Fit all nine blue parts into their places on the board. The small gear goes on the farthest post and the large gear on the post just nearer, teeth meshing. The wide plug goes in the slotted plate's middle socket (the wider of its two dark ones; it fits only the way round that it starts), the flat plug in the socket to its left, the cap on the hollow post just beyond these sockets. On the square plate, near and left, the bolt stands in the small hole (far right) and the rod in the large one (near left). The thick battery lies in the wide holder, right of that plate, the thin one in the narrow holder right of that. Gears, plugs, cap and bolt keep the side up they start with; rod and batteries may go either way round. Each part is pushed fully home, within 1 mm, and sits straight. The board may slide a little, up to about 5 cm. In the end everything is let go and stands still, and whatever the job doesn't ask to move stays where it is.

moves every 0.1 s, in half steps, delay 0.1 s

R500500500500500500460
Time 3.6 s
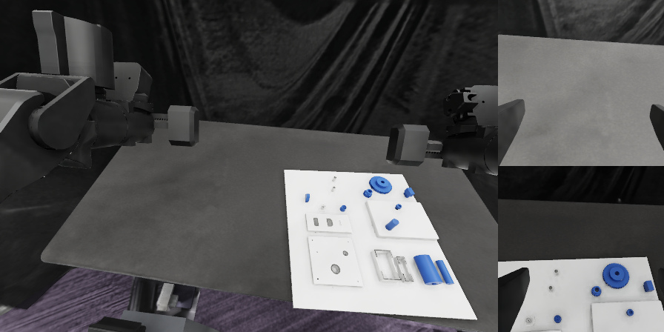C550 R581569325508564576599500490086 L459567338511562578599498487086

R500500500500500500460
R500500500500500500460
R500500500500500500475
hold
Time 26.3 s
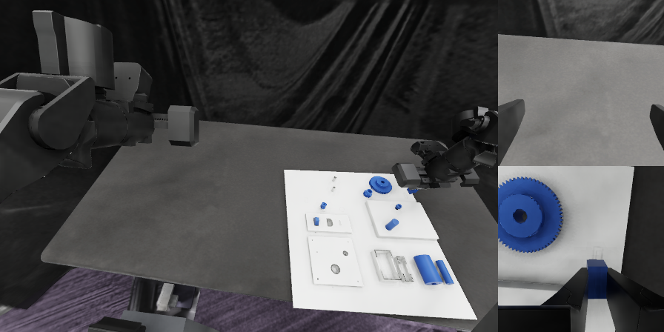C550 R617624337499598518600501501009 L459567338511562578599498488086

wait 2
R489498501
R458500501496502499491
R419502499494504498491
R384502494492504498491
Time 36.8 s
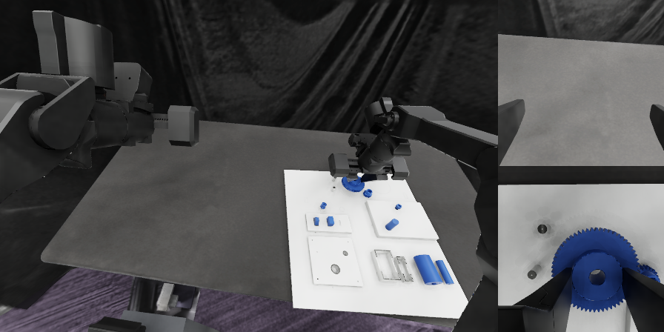C550 R573624343500598518600500496029 L459567338511562578599498488086

R457500484500488500490
R495500497
hold
hold
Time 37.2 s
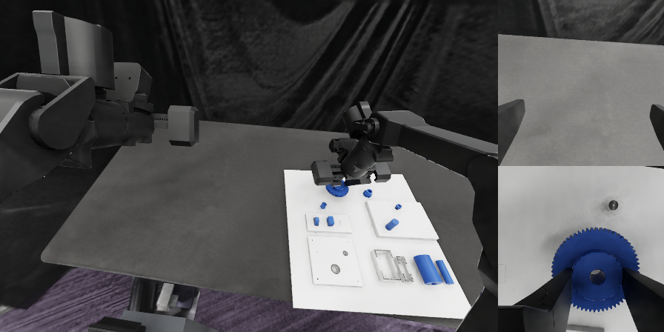C550 R564624340498598518600501505029 L459567338511562578599498488086

hold
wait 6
R498504506
R499510510
R499512512
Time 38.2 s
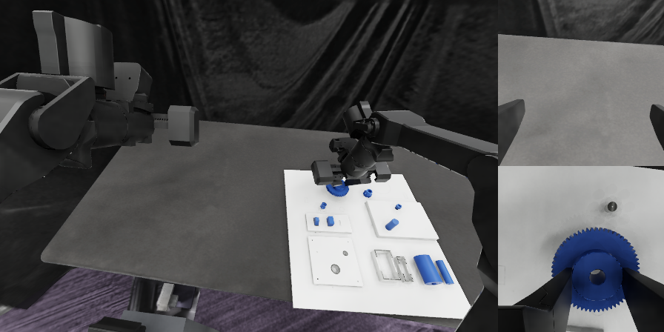C550 R564624340498598518600501505029 L459567338511562578599498488086

R499510512
R500506508
R501506504
R499508502
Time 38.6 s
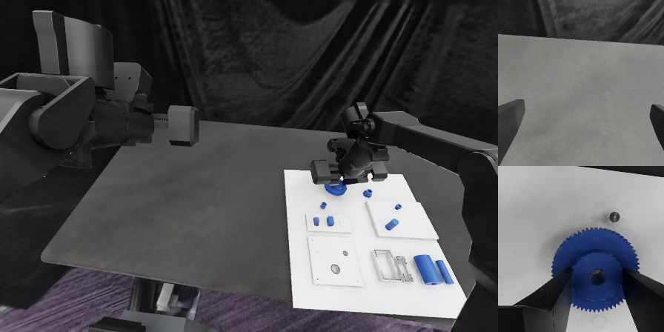C550 R564626342498598518600501505029 L459567338511562578599498488086

R499510502
R500510500
R500510500
R500510500
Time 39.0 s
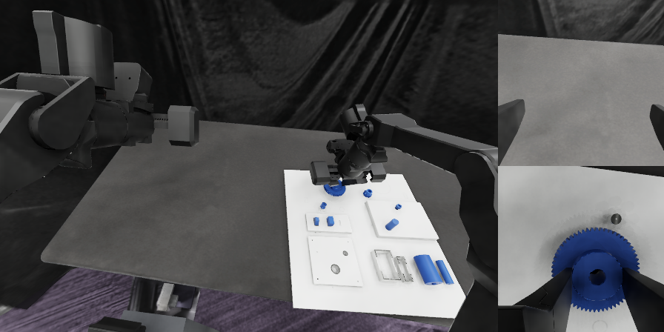C550 R564627343498598518600501505029 L459567338511562578599498488086

R500506500
R500508500
R500510500
R500508500
